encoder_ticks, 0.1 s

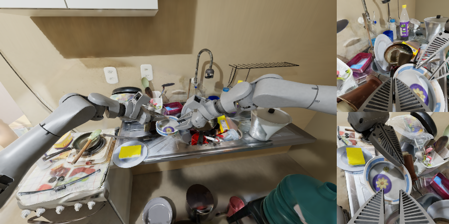R joints 30 -70 -86 -127 57 -38 16, 561 -29 152, 41 60 -69, 91 -31 27, 35. L joints 24 53 21 -121 -44 53 -26, 609 57 166, 53 -66 -54, -81 -57 -10, 2. Base. Camera 52 26 568, 83 0 -55, -1 -100 -1
2392,1255,1071,603,2698,1611,2235,35,2325,2651,2289,677,1548,2647,1750,2,0,0,2048

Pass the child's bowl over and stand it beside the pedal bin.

2396,1250,1073,598,2698,1604,2239,36,2325,2651,2289,677,1547,2646,1750,0,0,0,2048
